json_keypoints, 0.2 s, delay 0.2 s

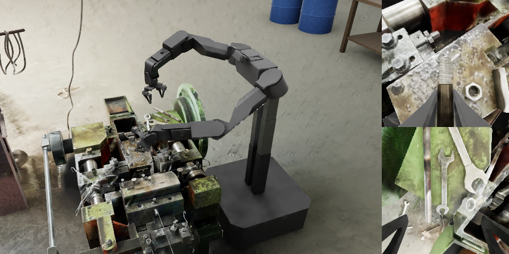R 504 -285 124, -8 15 -99, 86 52 0, 100. L 687 42 20, 55 -34 -76, -52 -85 1, 21. Camera 871 1506 1155, -26 -78 -56, -95 32 0
{"right": {"points": [514.2, -303.0, 241.8, 452.7, -316.1, 123.4, 555.2, -254.5, 123.8]}, "left": {"points": [621.4, 83.5, 112.0, 676.3, 24.6, 20.7, 697.7, 59.8, 20.1]}}

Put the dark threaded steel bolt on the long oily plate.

{"right": {"points": [514.3, -303.1, 241.8, 452.6, -316.4, 123.4, 555.4, -254.7, 123.7]}, "left": {"points": [612.0, 82.5, 86.4, 670.4, 34.8, -7.5, 680.8, 51.9, -7.6]}}
